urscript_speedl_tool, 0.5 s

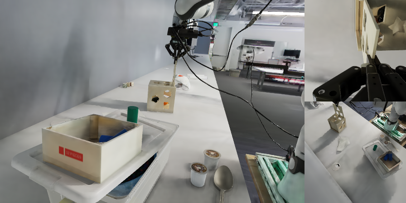R 129 82 1020, -1 97 23, -100 -3 7, 4. Camera 341, 2 29 96, 100 -7 0

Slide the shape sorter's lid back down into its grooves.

speedl(in_tool([0.028, -0.001, 0.033, -0.01, -0.18, 0.00]), a=5)
rq_move(255)
